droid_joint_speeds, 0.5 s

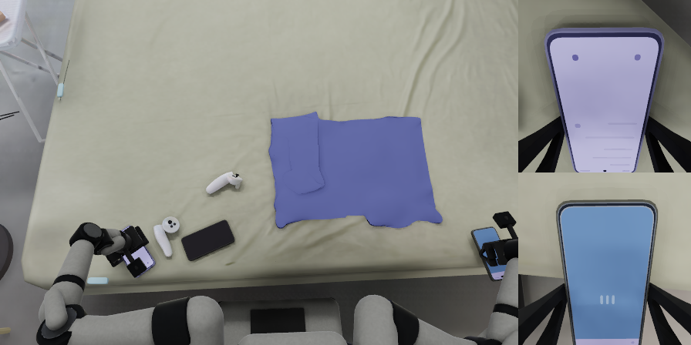R joints 26 71 43 -89 1 51 -76, 264 -657 47, 16 2 -99, 13 -99 0, 77. L joints -27 81 -43 -86 -54 -48 -34, 328 457 13, 1 0 -100, -58 82 0, 77. Camera 46 46 1167, 42 0 -91, -4 -100 -2

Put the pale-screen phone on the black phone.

[0.00, 0.00, 0.00, 0.00, 0.00, 0.00, 0.00, 0.32, -0.14, 0.14, -0.05, -0.12, 0.16, -0.06, -0.08, 0.33]
